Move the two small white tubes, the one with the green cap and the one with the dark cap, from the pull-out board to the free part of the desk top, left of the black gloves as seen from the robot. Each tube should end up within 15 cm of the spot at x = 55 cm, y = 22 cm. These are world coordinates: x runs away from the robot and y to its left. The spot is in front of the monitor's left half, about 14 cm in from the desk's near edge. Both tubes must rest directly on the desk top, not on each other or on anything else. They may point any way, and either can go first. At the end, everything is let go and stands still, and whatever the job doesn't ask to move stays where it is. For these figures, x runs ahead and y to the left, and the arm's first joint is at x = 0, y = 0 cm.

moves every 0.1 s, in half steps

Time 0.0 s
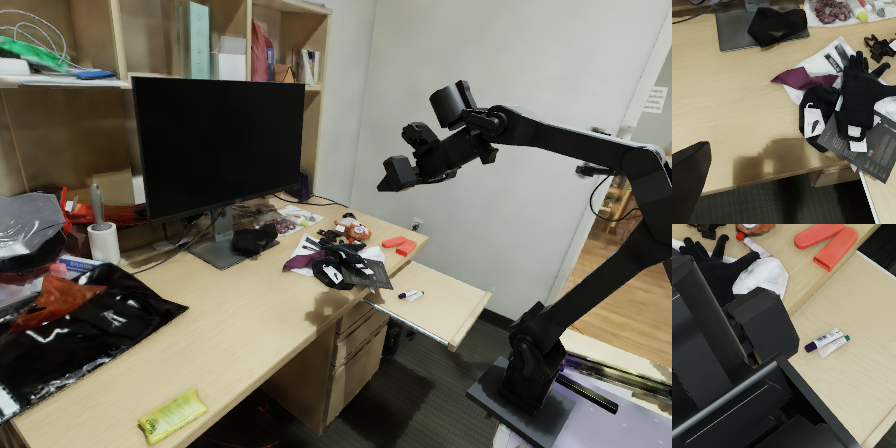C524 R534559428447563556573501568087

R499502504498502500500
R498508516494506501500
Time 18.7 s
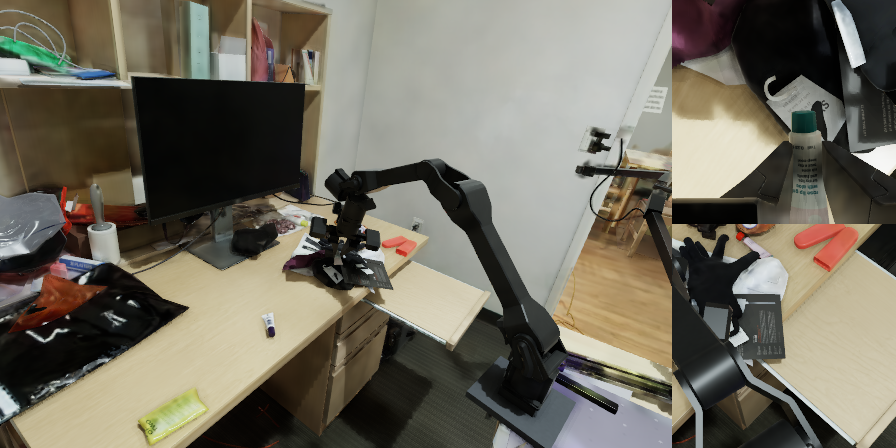C524 R508627465481594528598516512011

R353570407502416500490
R368564401504422503490
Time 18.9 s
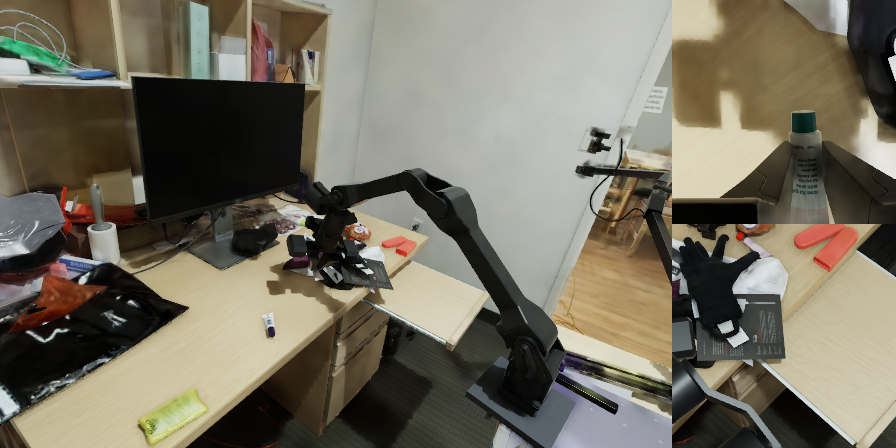C524 R497632458475594523593517533011

R388558404504430503490
R413550415504442503490
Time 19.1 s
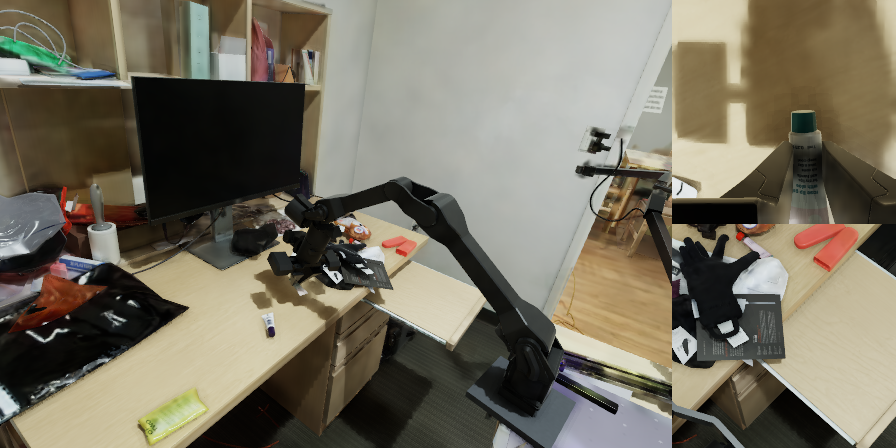C524 R484640445467593515578518559011

R438538435504456503490
R463520461502474502490
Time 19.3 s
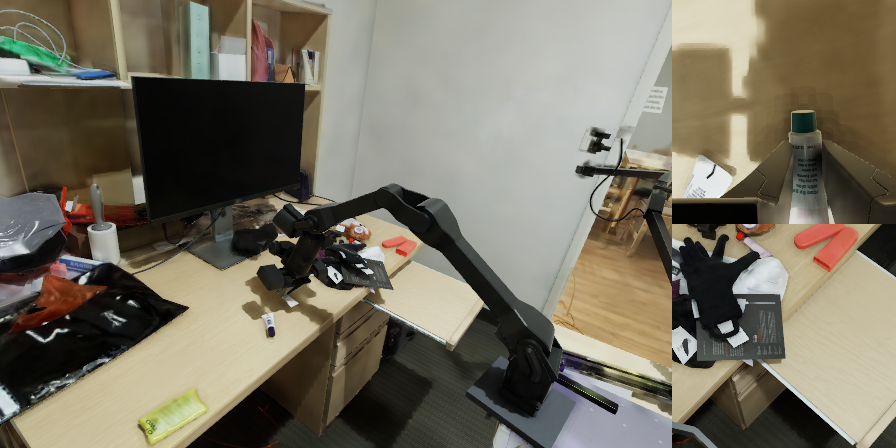C524 R479643439465593511569518570011

R486508484500490502490
hold
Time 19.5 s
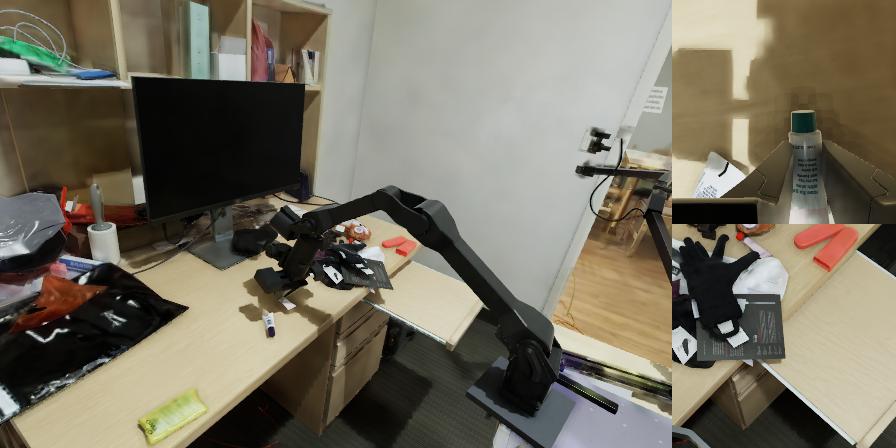C524 R478644438464593510567518571011

hold
hold
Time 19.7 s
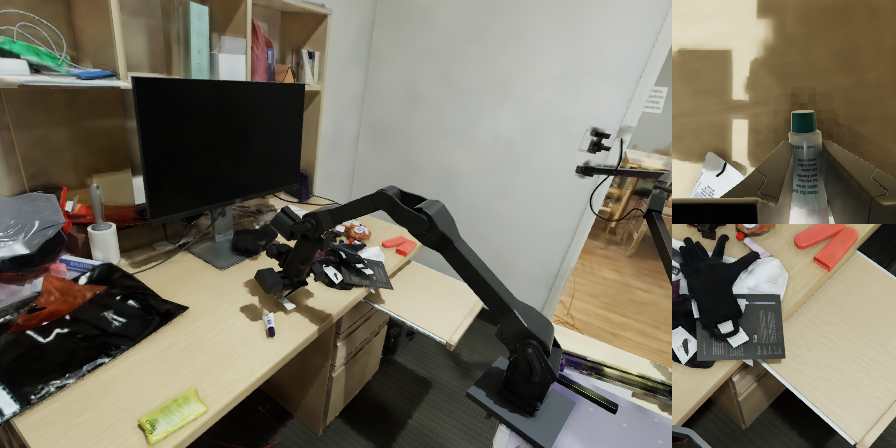C524 R478644438464593510568519571011

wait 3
R500506502
R498516500
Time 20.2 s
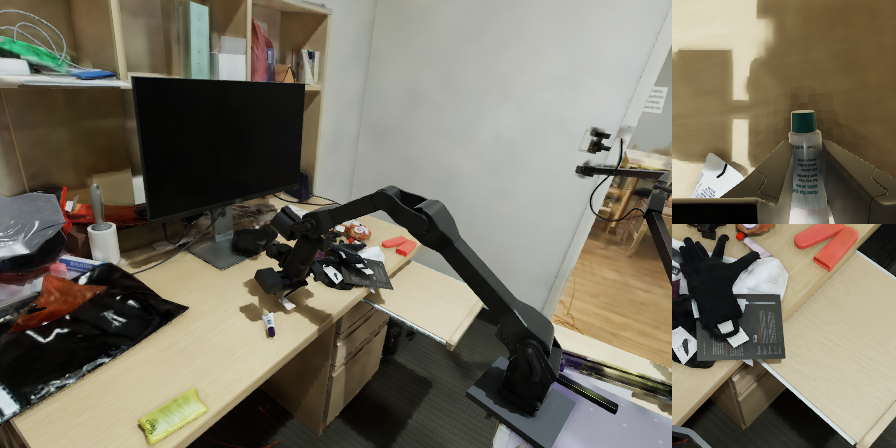C524 R478644438464593510567519571011

R498522500
R500524500
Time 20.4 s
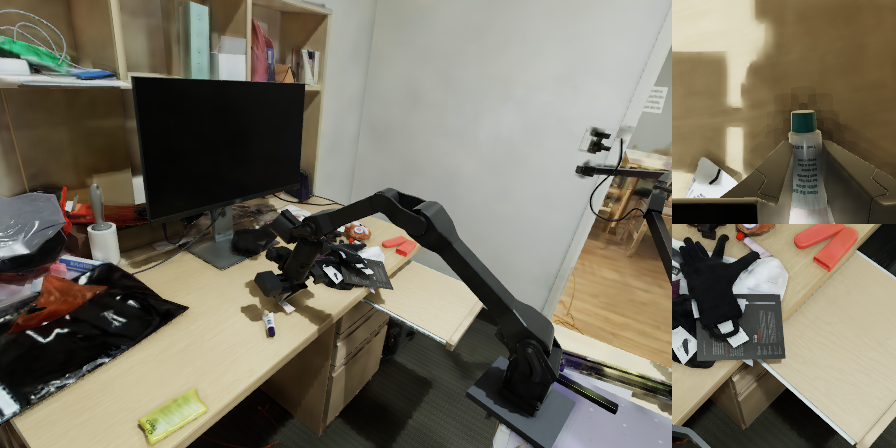C524 R478646438464593510568519571011

R502516500
R500510500
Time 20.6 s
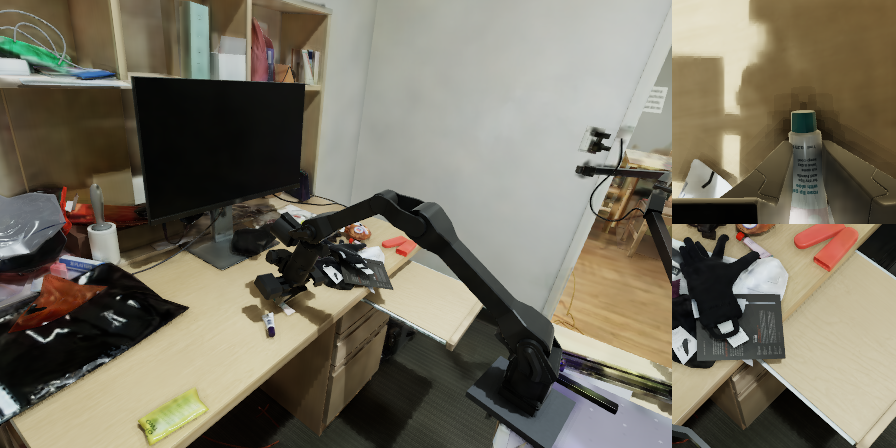C524 R478648438464593510568519571011

R500504500500500498532
R498500500500500500532
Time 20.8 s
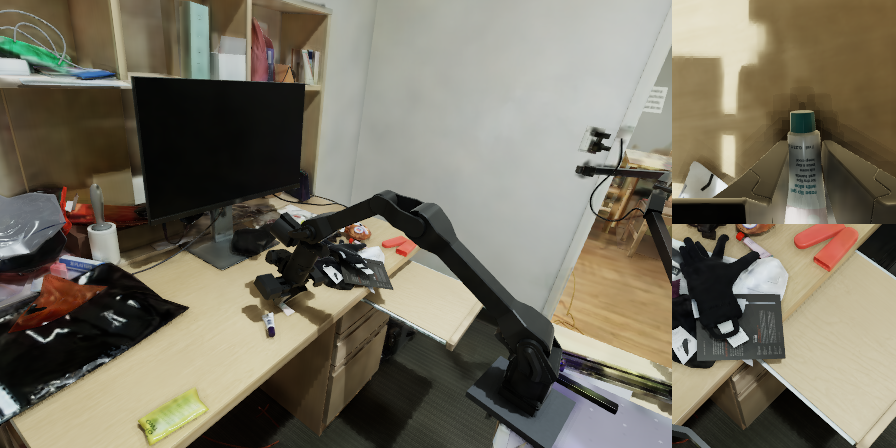C524 R477648438463593510567519572025

R502500500500500500528
R504498501500500500506
